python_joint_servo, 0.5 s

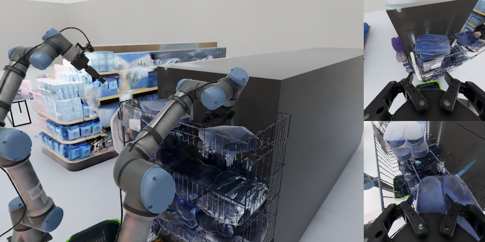R joints -92 -113 -32 -108 124 -63, 649 -321 1257, 25 54 -80, 91 -42 0, 87. L joints -69 -76 -51 -107 63 32, 427 205 1422, 65 -24 -72, -34 -94 0, 87. Camera -279 -1003 1648, 69 65 -31, 68 -73 0
right.servo_j([-1.602, -1.974, -0.566, -1.892, 2.159, -1.108])
right.gripper.move(0.087)
left.servo_j([-1.196, -1.333, -0.896, -1.860, 1.097, 0.553])
left.gripper.move(0.087)

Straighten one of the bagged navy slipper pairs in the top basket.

right.servo_j([-1.605, -2.003, -0.523, -1.929, 2.157, -1.144])
left.gripper.move(0.088)
